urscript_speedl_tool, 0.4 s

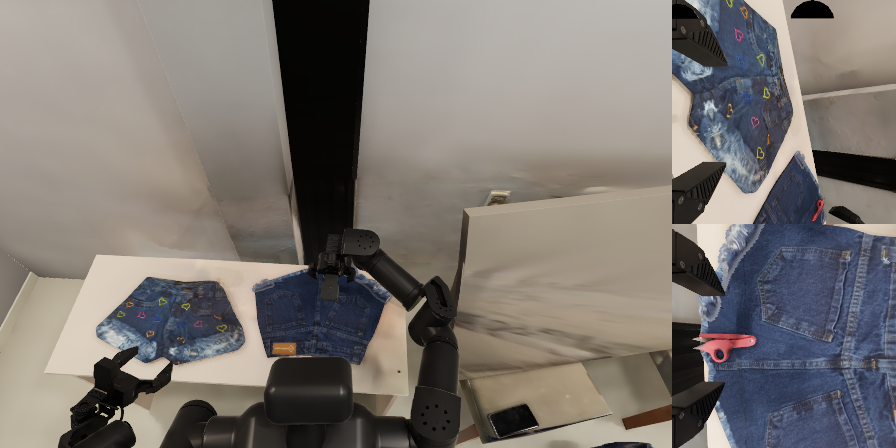R -2 1235 613, 2 99 17, -99 0 12, 99. L -505 1181 343, 26 57 77, 94 4 -35, 108. Camera 1304, 1 83 56, 100 -1 0

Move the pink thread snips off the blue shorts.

speedl(in_tool([0.000, 0.016, 0.051, -0.01, -0.01, -0.03]), a=5) # right
rq_move(154) # right
speedl(in_tool([0.000, 0.000, 0.000, 0.00, 0.00, 0.00]), a=5) # left
rq_move(0) # left
